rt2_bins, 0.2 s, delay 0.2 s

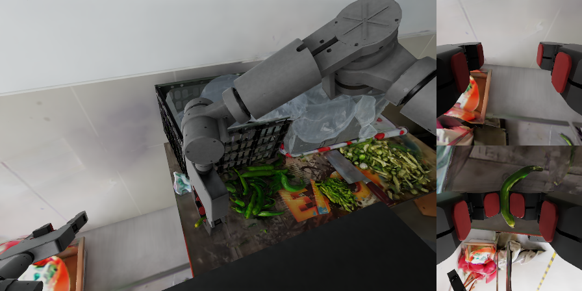R 443 -98 26, 0 0 -100, -99 -10 0, 3. L 704 437 -129, 74 4 -68, 4 -100 -2, 106. Base. Head -20 46. Camera 133 -20 710, 66 -25 -71, -34 -94 0

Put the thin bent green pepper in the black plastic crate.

0 129 127 128 127 128 128 252 128 128 128 128 128 128 0 128 128 128 128 128
